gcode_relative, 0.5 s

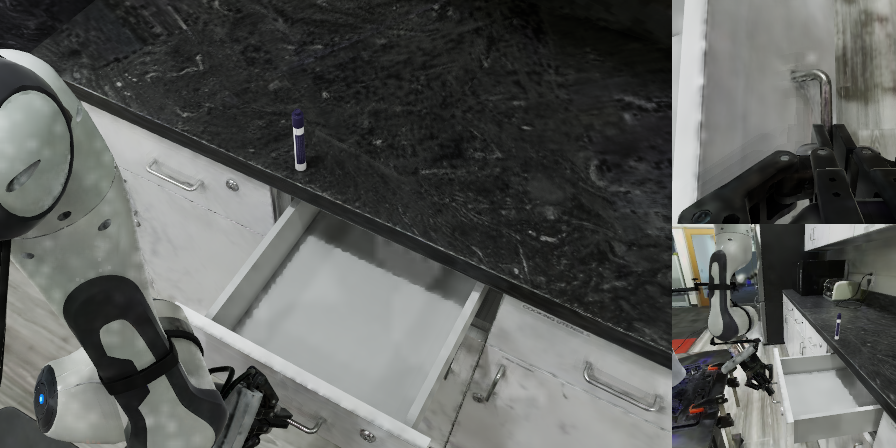R 369 -38 -120, 50 -47 -73, -82 2 -58, 8. Camera 96 -271 814, 52 28 -81, 47 -88 0

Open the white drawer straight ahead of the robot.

G91 G1 X-0.1 Y-0.3 Z0.1 A-0.1 B-0.1 C-0.2 S19.9
